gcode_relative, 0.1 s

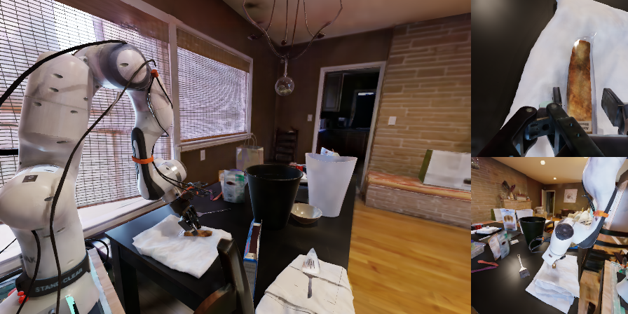R 436 46 47, 34 -40 -85, -76 -66 0, 48. Camera 1 -601 537, 70 68 -21, 70 -71 2

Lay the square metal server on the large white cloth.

G91 G1 X-0.5 Y0.8 Z2.7 A0.0 B0.0 C0.0 S47.9
